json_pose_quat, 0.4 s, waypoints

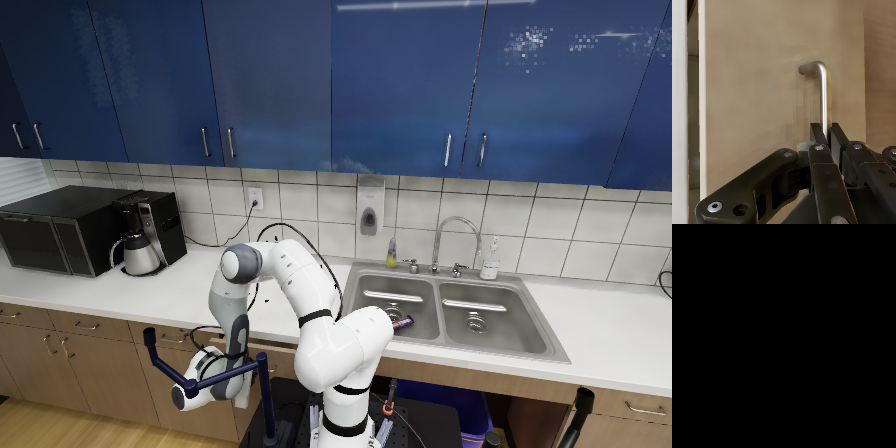R 280 380 67, 82 -33 -47, -50 -1 -86, 9. Camera -556 -90 1069, 90 18 -40, 20 -98 0
{"arm": {"position": [0.280, 0.380, 0.067], "rotation": [0.243, -0.549, 0.660, -0.452], "gripper": 0.009}}

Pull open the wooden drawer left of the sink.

{"arm": {"position": [0.241, 0.379, 0.065], "rotation": [0.242, -0.548, 0.659, -0.454], "gripper": 0.000}}
